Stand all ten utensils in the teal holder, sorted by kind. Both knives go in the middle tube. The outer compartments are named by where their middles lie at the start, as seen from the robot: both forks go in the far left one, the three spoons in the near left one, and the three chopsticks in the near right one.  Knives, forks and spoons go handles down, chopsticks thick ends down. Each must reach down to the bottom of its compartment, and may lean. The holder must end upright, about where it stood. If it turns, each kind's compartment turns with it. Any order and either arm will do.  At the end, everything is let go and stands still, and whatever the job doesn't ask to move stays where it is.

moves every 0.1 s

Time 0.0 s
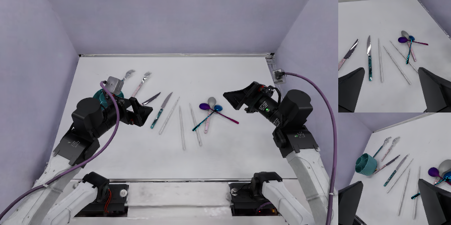C560 R557642353448516584573559534089 L478642344560522577578466448090

L495508511498501503460
L490515523496502506460
L486522533495503509460
L488522535495506510484
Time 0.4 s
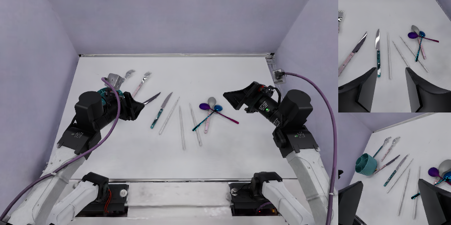C560 R557642353448516584573559534089 L473652352555534576583466455044

L492511533498508509488
L493502534501509509500
L493497534503510508500
L491502536502509509500
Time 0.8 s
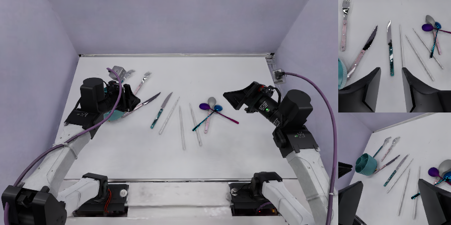C560 R557642353448516584573559534089 L469660363554545571584470454037

L490507536500509510500
L490509535499509510500
L489508536499509510500
L488509536499509510500
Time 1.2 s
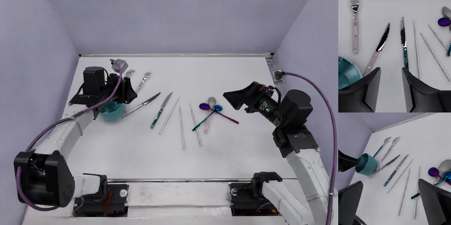C560 R557642353448516584573559534089 L464667374552555566585476453037

L488510536499508510500
L488511536498508510500
L488512536498508510500
L487513536497508510500
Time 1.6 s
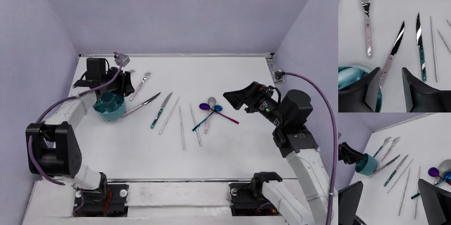C560 R557642353448516584573559534089 L460673384549562561585481451037

L486514536497508510500
L486515535496507511500
L485516535496506511500
L484517535495506512500
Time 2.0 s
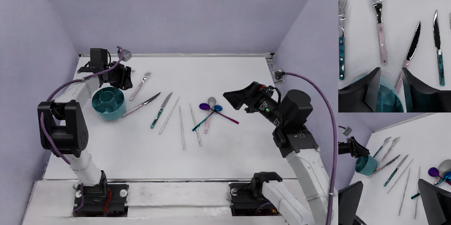C560 R557642353448516584573559534089 L456681397546571554584486447037

L482518535495505512500
L480519535494505512500
L480520534494505512500
L480520533493505512500
